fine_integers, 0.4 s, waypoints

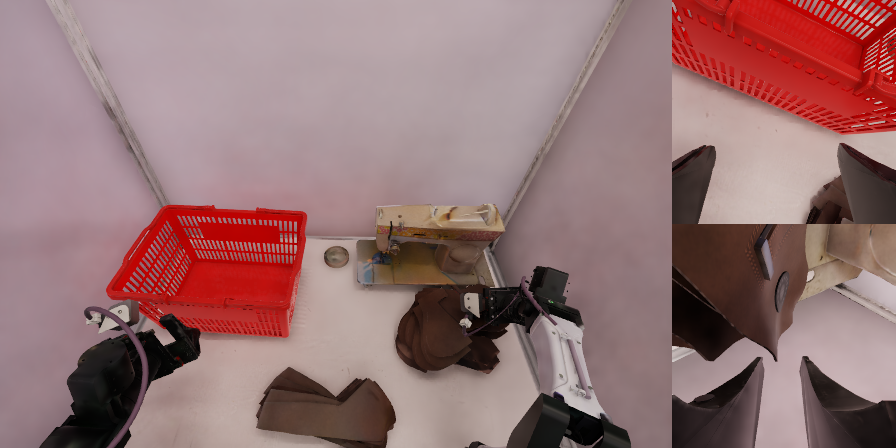R 352 -464 167, 66 6 -75, 75 0 66, 25. L 229 305 263, 92 11 -38, 23 -93 28, 87. Camera -68 -22 878, 71 -2 -71, -3 -100 0
35235,-46377,16718,17986,18480,7381,2534,22940,30471,26271,24653,5408,16856,8660

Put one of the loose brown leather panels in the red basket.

36000,-46183,16000,17974,18638,7355,2628,22943,30473,26289,24647,5408,16864,8660
